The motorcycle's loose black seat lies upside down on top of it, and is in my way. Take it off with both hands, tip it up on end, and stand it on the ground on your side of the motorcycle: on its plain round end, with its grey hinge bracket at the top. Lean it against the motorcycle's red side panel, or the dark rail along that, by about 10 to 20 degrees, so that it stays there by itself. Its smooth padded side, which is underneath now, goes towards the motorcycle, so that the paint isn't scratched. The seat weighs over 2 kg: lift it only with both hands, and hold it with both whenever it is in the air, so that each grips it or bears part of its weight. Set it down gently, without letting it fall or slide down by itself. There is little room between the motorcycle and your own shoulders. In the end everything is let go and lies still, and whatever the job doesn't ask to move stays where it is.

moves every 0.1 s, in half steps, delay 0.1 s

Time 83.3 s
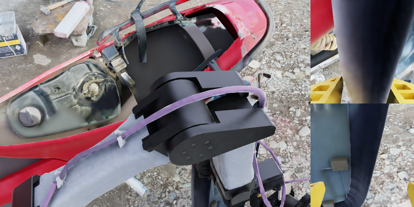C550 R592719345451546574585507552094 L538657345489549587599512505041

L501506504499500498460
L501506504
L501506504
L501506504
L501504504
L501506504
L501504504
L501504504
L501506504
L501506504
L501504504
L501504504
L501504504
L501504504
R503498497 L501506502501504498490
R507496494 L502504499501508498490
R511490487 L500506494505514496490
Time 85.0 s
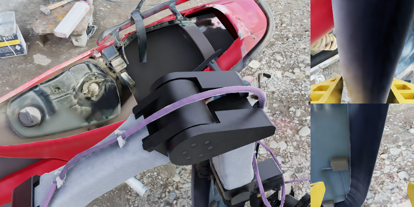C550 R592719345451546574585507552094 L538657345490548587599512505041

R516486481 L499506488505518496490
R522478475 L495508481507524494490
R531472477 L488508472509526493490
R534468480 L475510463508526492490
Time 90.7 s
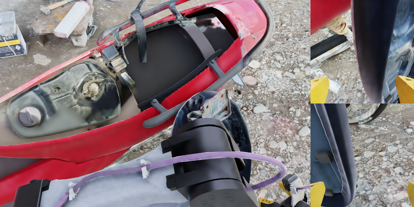C550 R597714338451546573585507553094 L514665327518541589598494483074

L528454488514502492500
L525458493514500492500
L526458497515500494500
L527458499515500494500
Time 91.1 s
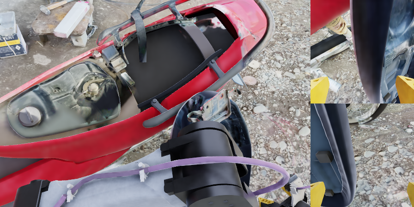C550 R597714338451546573585507553094 L514664326519541589598493482074

L529458498514500492500
L529458498514500492500
L526464497513500494500
L516476500510500497500
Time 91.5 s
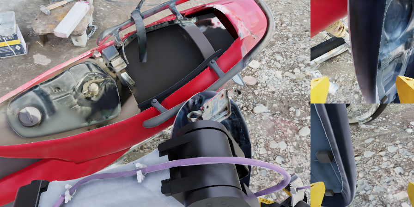C550 R597714338451546573585507553094 L516661325520537591598491482074

L507490502
L505498503
L504500501
L504500501
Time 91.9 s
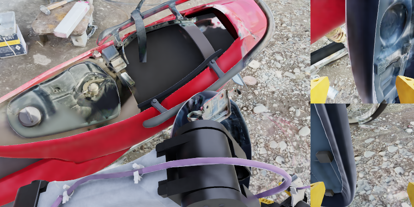C550 R597714338451546573585507553094 L516659325520534592598492482074

hold
hold
hold
hold
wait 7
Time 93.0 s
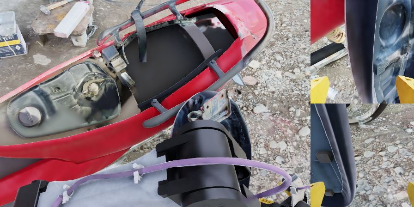C550 R597714338451546573585507553093 L516659325520534592598492482074

hold
hold
hold
hold
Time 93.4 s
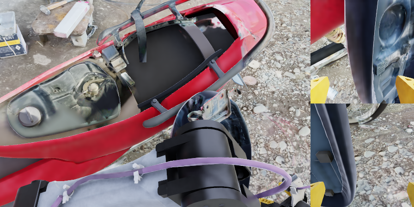C550 R597714338451546573585507553093 L517659325520534592598492482074

done
